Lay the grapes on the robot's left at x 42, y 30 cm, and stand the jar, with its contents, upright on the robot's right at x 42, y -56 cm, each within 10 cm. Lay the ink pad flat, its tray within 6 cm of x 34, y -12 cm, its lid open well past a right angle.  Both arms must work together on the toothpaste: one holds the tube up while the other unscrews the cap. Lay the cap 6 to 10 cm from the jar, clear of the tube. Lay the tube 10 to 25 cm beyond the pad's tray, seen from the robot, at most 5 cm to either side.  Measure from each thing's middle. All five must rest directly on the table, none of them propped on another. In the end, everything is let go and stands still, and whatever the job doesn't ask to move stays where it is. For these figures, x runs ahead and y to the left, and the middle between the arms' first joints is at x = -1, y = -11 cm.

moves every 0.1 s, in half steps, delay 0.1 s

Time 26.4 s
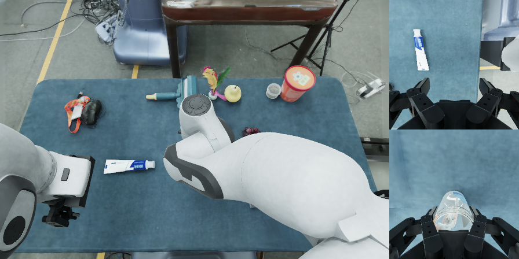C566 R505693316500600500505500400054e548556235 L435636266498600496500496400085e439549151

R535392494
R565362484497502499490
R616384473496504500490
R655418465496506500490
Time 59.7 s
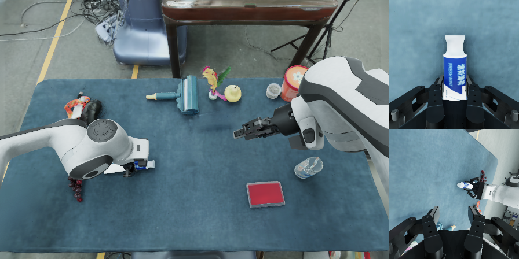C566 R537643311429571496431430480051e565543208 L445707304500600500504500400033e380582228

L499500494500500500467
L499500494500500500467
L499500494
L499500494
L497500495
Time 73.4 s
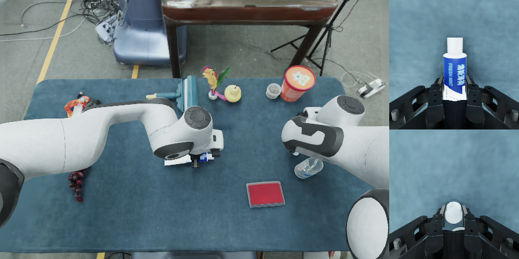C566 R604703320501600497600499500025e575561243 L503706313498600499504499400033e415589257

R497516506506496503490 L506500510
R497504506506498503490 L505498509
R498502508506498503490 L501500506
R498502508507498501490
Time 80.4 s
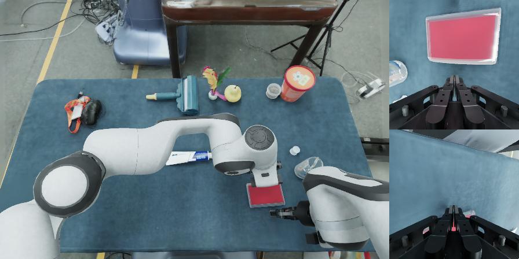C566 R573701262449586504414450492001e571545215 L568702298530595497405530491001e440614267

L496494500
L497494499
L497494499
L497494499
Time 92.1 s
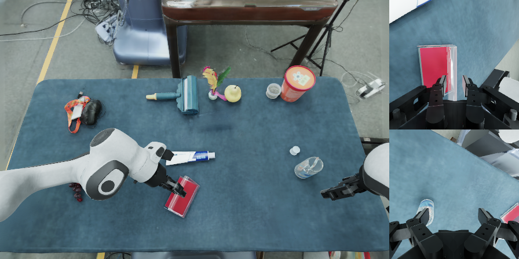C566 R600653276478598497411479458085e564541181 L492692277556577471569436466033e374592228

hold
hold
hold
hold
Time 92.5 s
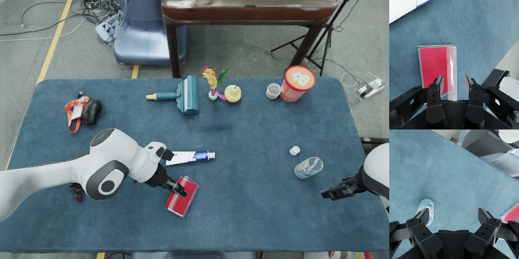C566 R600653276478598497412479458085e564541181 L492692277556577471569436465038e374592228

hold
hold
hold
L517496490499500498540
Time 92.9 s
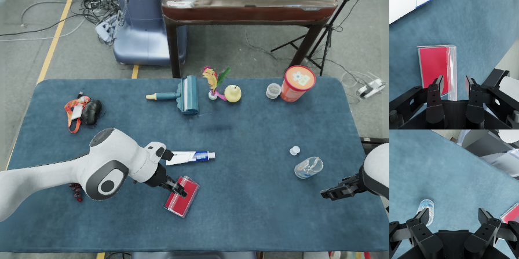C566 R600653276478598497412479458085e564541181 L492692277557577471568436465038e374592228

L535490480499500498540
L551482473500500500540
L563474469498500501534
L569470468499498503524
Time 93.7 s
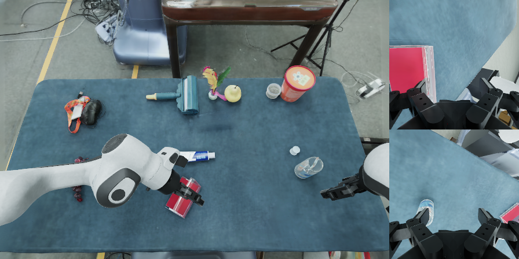C566 R600653276478598497412479458085e564541181 L506686269560574469565433465085e378592233

L564502466500498509500
L562514467501498511500e558474545
L558526469503498510500
L554540474503496510500
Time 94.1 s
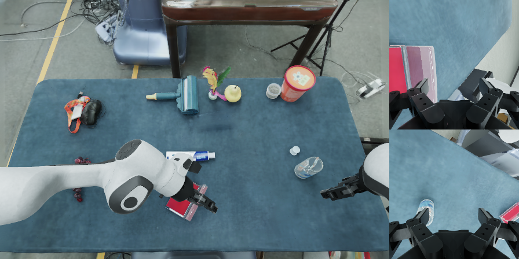C566 R600653276478598497412479458085e564541181 L515685265560573468565432466085e382591238

L548550475505496509500
L539552480505498509500
L532550487506498510500
L505502504506498510500
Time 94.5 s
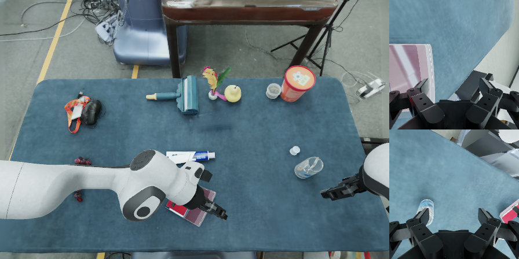C566 R600653276478598497412479458085e564541181 L523690260560573468565432466085e389592244

L482456522506498510500
L460412534508496509500
L442386535504496511500
L440398525502498512500
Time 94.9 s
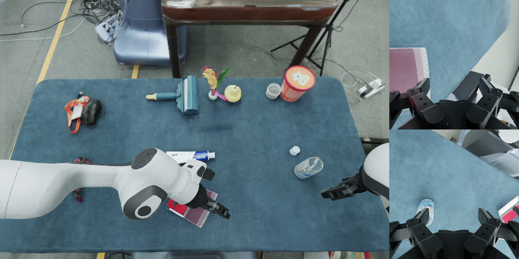C566 R600653276478598497412479458085e564541180 L522681263561574470565432465085e387590241

L449420511501498511500e455474433
L468458496500500509500e475482461
L486484487498500508500
L497496483497500506500
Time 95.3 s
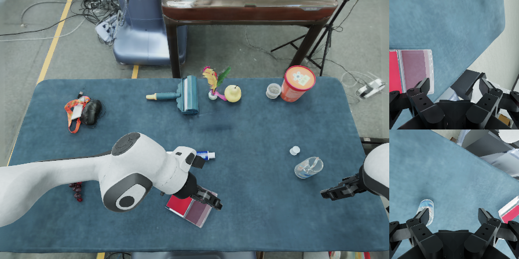C566 R600653276478598497412479458085e564541180 L516672267559575472566434464085e380588233

L500500484497500506500
L502500487497500506500
L501500490497500506500
L501498493
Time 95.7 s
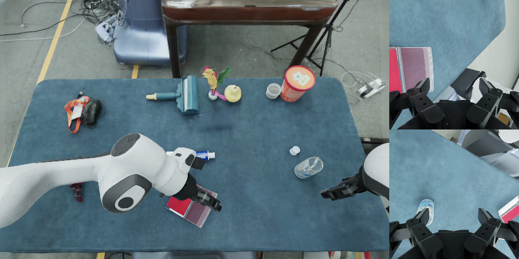C566 R600653276478598497412479458085e564541180 L516672265559576471567434465085e380587232

hold
hold
hold
L501504502
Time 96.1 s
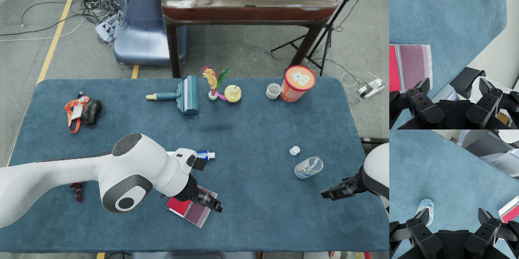C566 R600653276478598497412479458085e564541180 L516671264558576470568435466085e380587232

L499504503
L499504503
L499504503
L498504504
L498504504
L499502503
hold
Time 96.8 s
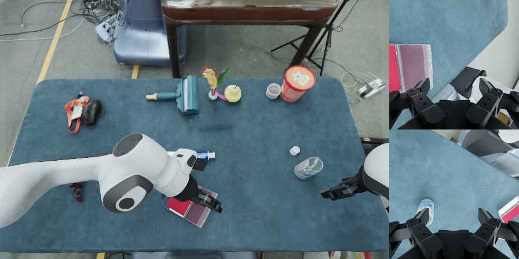C566 R600653276478598497412479458085e564541180 L516671264557576470568436465085e380587232

hold
hold
hold
hold
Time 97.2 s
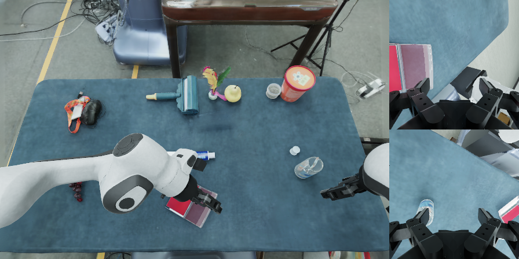C566 R600653276478598497412479458085e564541180 L516671264557577470568436465085e381586232

hold
hold
hold
hold
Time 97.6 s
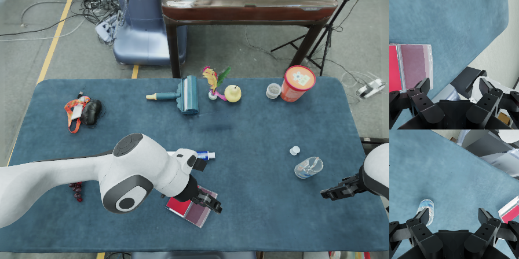C566 R600653276478598497412479458085e564541180 L516671264557577470568436465085e381586232

hold
hold
hold
hold
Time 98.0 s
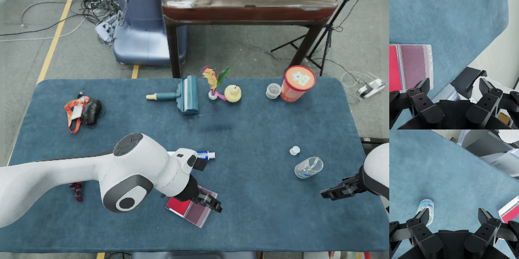C566 R600653276478598497412479458085e564541180 L516671265557577470568436465085e381586232

done
